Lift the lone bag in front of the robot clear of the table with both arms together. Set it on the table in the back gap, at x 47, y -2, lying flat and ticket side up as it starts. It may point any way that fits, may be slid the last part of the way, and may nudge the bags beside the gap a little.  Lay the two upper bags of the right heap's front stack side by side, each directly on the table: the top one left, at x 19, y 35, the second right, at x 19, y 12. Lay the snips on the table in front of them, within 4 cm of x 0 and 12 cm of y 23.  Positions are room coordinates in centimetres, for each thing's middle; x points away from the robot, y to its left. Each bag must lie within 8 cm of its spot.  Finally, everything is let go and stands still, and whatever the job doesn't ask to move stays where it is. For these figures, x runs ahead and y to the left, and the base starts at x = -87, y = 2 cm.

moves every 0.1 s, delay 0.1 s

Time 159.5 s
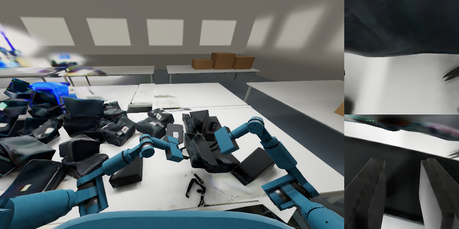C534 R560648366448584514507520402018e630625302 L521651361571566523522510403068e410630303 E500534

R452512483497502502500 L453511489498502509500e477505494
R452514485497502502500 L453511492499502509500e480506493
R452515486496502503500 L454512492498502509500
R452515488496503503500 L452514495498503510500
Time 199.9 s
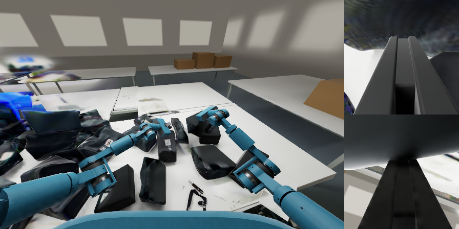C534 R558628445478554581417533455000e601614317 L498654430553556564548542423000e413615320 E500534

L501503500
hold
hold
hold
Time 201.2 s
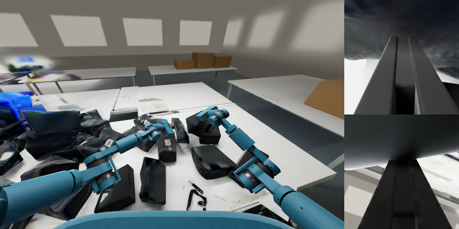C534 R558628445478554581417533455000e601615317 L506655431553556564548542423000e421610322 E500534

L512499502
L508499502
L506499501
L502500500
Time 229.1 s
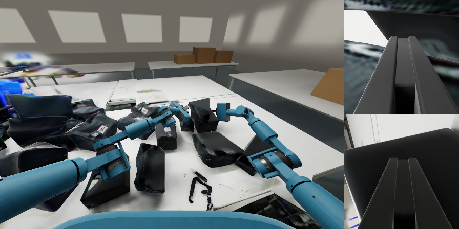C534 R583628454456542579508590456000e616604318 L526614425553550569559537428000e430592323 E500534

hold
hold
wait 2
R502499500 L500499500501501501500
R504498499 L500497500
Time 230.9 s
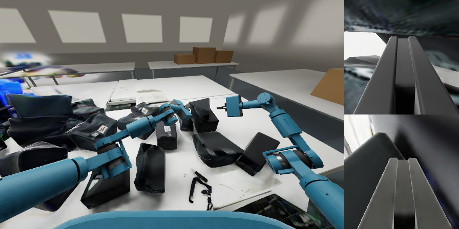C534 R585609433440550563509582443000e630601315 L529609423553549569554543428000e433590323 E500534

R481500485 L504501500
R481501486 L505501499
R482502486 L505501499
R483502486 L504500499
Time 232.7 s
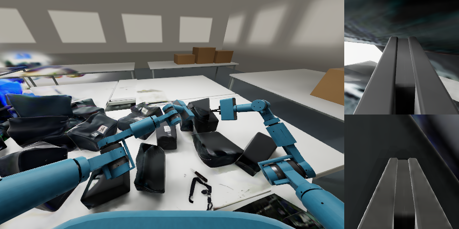C534 R571610424440550562509582443000e626610312 L533609424553549569555543428000e437587322 E500534

R494501501 L504499501
R495501501 L503499501
R496500501e492501503 L502500500
Re493501502
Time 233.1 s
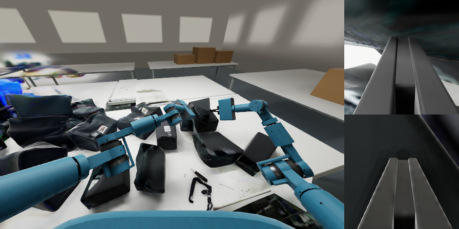C534 R569610425440550563509582443000e625610312 L534609424553549570555543428000e437585323 E500534

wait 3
R499501500
hold
R497501499 L501500500
R495500499
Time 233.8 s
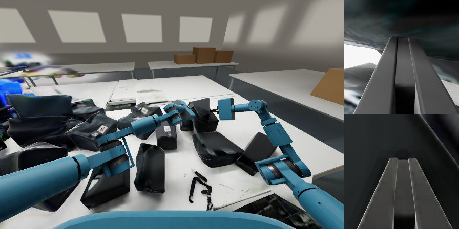C534 R569610425440550563509582443000e623610313 L534609424553549570555543428000e437585323 E500534

R495499500 L500499499
R495499500 L499498499
R494499499 L498498498
R493499498 L497497497e497512498
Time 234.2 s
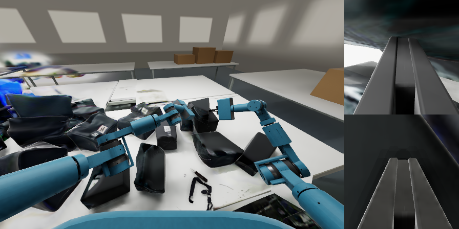C534 R567610425440550563508582443000e623611313 L533609424552549570555544429000e436585323 E500534

R492499498 L495498495e495515498
R492500498 L495499494
R492500497 L495499495
R492500497e490503501 L495499495
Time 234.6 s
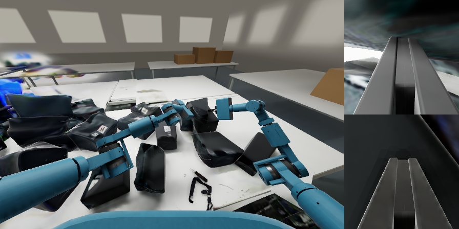C534 R565610424440550563509582443000e621611313 L530608423552549570555543429000e434589323 E500534

R494500498e491503502 L496499497
R494500499 L498500498
R497500499
R498500500
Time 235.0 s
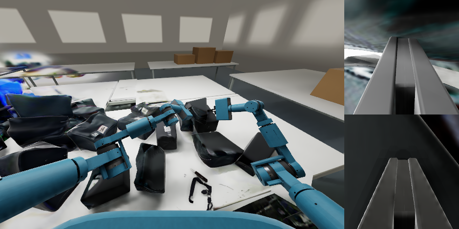C534 R563610424441550563508582443000e619612313 L529608422552549570555543429000e432590323 E500534

R498500500
R498500499
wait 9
R497500499 L500499499
R496500499 L499498498
R494500498 L497498497
R493500497 L496497496
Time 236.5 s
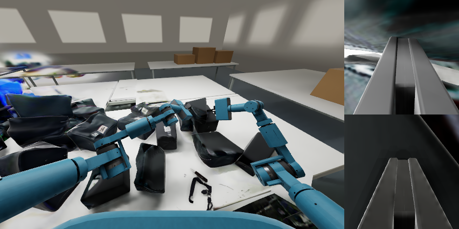C534 R562609423440550563508582443000e619612313 L528608421552549570555544429000e431591323 E500534

R493500496 L496498495
R493500496 L495499495
R492500497 L495499496
R493501497 L496500496
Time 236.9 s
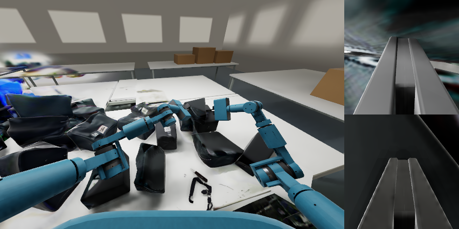C534 R560609422440550563508582443000e618613312 L526607419552549570555544429000e428593324 E500534

R494501497 L496500496e496510498
R493500496 L496500497e497509498
R495500497 L498500497
R496501498e493502501 L499500498
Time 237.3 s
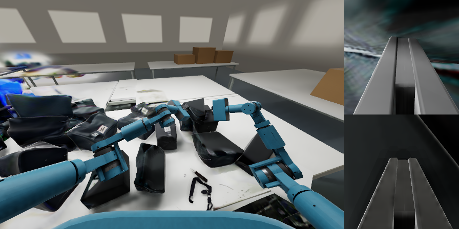C534 R558609421441550563508582443000e617614312 L524607418552549570555543428000e427595323 E500534

R497500499e493502501
R497500500
hold
hold
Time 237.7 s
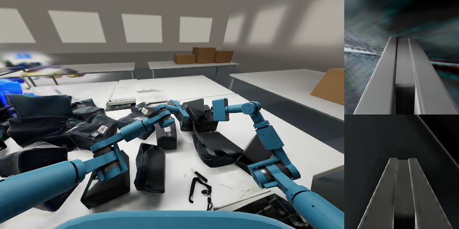C534 R558610421441550563508582443000e616615312 L524607418552549570555543429000e426596323 E500534

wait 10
L501500499
R499501499 L501502499
L501503499
R499501499 L501503499
L501503500
R500501500 L500502499
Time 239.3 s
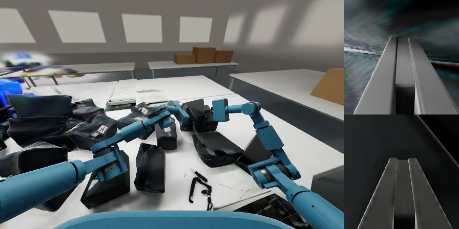C534 R558610421441550563509582443000e616615312 L524608418552549570555543429000e426596323 E500534

R501500500 L499501499
R502500500 L499500499
R503500500 L498500500
R503501500
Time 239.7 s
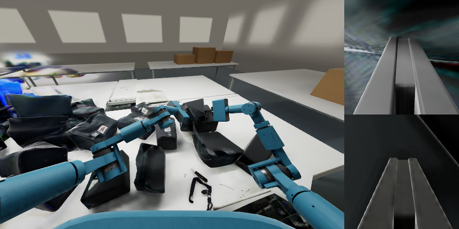C534 R558610421440550562509582443000e616615312 L523608418553549570555543428000e426597323 E500534

R502501500
hold
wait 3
R502500500 L499500499
R503500499 L498500499
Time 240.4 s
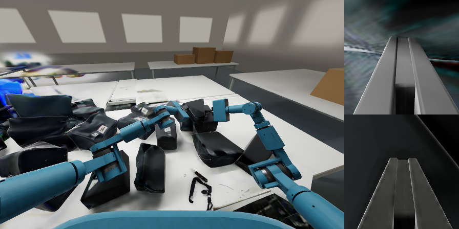C534 R558610420440550562509582443000e617615312 L523608417553549569555543428000e425597323 E500534

R505500498 L495499498
R507498498 L494498496
R510496496 L490495492
R512494493 L487492488
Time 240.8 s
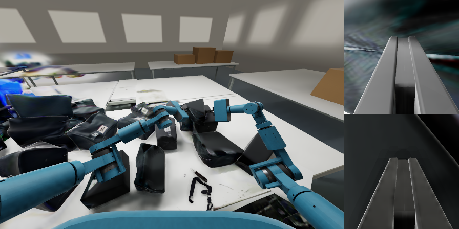C534 R561609419440550562509582443000e619615311 L521606415554548569554543428000e422598323 E500534

R514492491 L485489486
R515491490 L484487484
R511493493 L488490488e491509498
R507495496 L492494493e496508497
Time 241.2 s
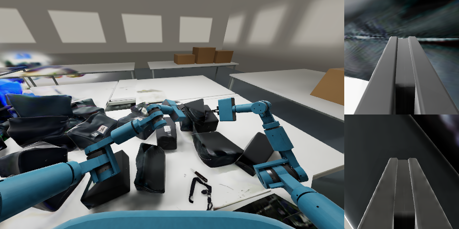C534 R566605416440550562509582444000e622615310 L515602409553549569554543428000e418600323 E500534

R503498498 L496498497
hold
hold
hold
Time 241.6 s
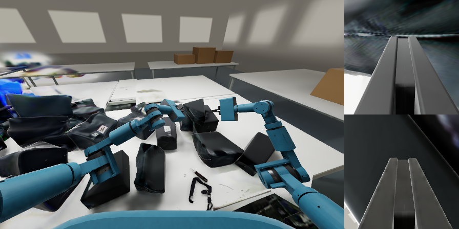C534 R567605415440550562509582443000e623614310 L515601408554548569554543428000e417600323 E500534

R500493500e501492501 L500493499e499495499
R500486500e501485501 L500486499e499488499
R501483500e499481499 L500483500e499484498
R500482500e499479499 L500481501e499482498
R500482500e499480500 L500482500e499482499
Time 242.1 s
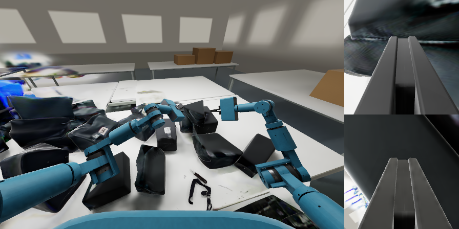C534 R569601416439550562509582443000e626611311 L517597409553549569554543428000e419597324 E500534

R501483500e498480499 L500482500e498483498
R500482500e499478499 L500482500e498481498
R500483500e499480500 L500483500e498483499
R500482500e499481501 L500482500e499483499
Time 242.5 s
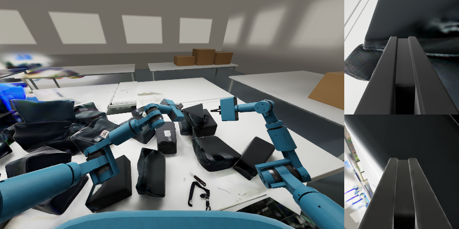C534 R568598418440550563508582443000e623607312 L516593412554548569553543427000e417594327 E500534

R500483500e499480499 L500482500e499483498
R500482500e499478499 L500482500e499482498
R500482500e499480500 L500482500e499483499
R500482500e500481501 L500482500e498483500
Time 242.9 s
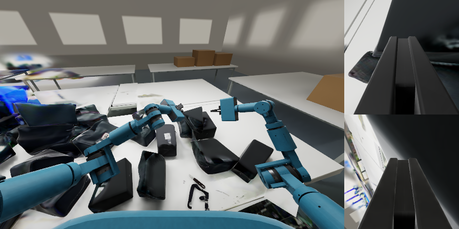C533 R570601420439550562509582443000e627611315 L518597413553549570555543428000e421597327 E500534

R500483500e499480499 L500482500e498483498
R500482500e499479499 L500482500e499482498
R500484500e499482500 L500484500e498485499
R500492500e498489499 L500491500e498492498
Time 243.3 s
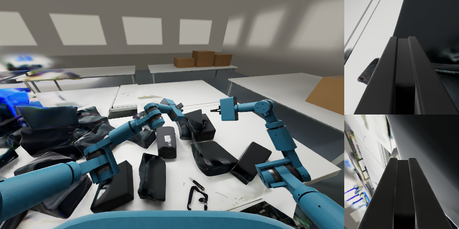C534 R567604414440550563508582443000e623615309 L515600408554549569554543428000e416602323 E500534

R500497500e499494499 L500497500e498497498
Re499497500 Le498501498
Re499497500 Le498500499
Re499497500 Le498500499
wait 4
R498502492497501500514 L495499499501501501514
R495505485494504500506 L490500497501501502507
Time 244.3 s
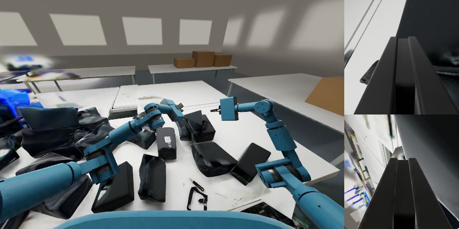C534 R568604416439551561509581442006e625615313 L515600410553548570554544428005e417600325 E500534

R490511469489509499500 L478500494500501505506
R486517455485513499500 L470500491499502507500
R483519450484515499508 L465499491499503508512
R482520448483516498508 L463499491499503508509e478501501
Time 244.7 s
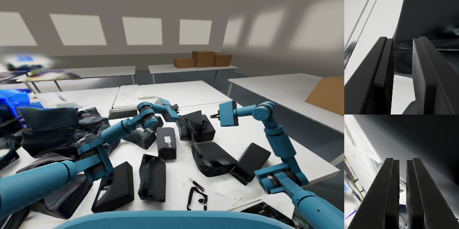C534 R564611400452564560496566425007e621619311 L504600406550554567548547426016e409600326 E500534

R481519447484516498509e465512499 L463499491499504508513e480503499
R481519447485516498505e459512499 L465500490499504507510
R479522448485516498507 L464499492499503508513
R480524449485516498505 L464499491499504508509
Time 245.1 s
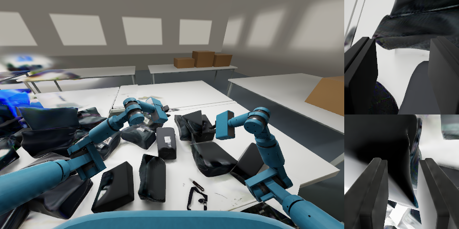C534 R557620377469580552477547415019e607624309 L489601402547562563537551423035e399599326 E500534

R481527450486515499507 L465498491500504507512e479499499
R481530451486514499505 L466499492500503507508e481500498
R482534452486514500507 L468500491499503507511
R482537454486513501505 L468500492500503507508
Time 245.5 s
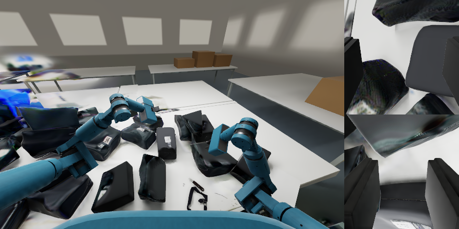C534 R550633356481590539457528414028e593631302 L475601398544567560527554420051e389597326 E500534

R483541454486512503506 L469499493501503507511
R483543455487512504500 L469499492501503507508
R485543456487512504506 L471499492501502506511
R485541458487512505500 L472499493501502505508e482500495
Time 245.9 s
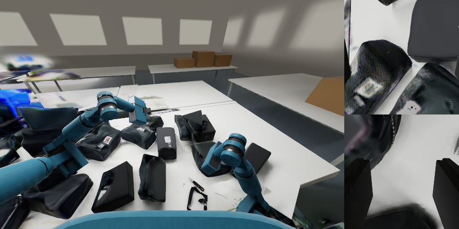C534 R544651337483596524440509420036e584640289 L462601394539571559518557420066e380595325 E500534

R489529470491508504500e502515473 L480499495501502504505e488501496
R494519480495504502500e509509486 L487500497
R499509492 L494500499
R500502497
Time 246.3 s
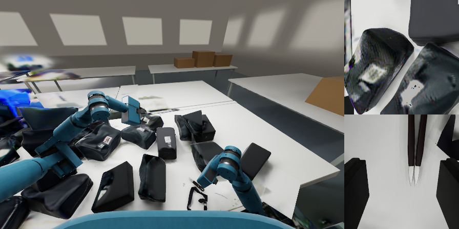C534 R540660328481597517434500425038e583646280 L456600393538571559515558420071e376595324 E500534

hold
hold
R497505502499500500500
R494509504498500499500
R488518506497500496493
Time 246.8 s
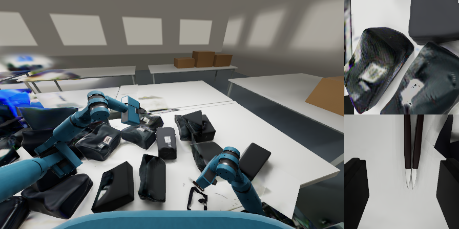C534 R540662328481597515433499425038e584646280 L456600393538571559515558420071e375595323 E500534

R483527508495500495493e501495509
R487526506496499496494e507496509
R494523505498499497500
R497516502
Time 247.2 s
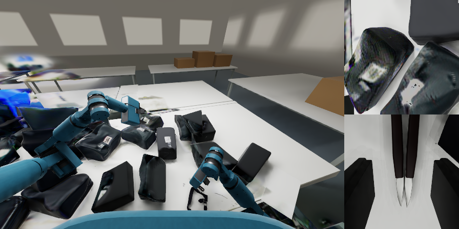C534 R533673331486599511434499425031e585645282 L456600393538571559515558420071e375595323 E500534

R500509499
R500504499e509499503
Re507498505
R502500501
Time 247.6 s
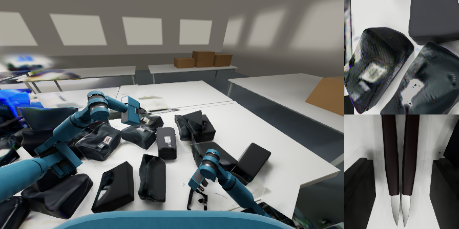C534 R534676331487599510434499425030e586645282 L456600393538571559515558420071e375595323 E500534

hold
hold
R499501501500500500492
R498503501500500500492
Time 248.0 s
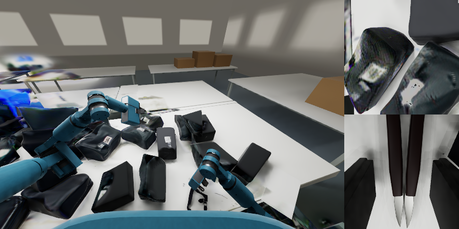C534 R533676331487599510434499425026e587645282 L456600393538571559515558420071e375595323 E500534

R499502500500500500474
R500500500500500500476e504498503
R500500500500500500486e504498504
R500500501500500499487
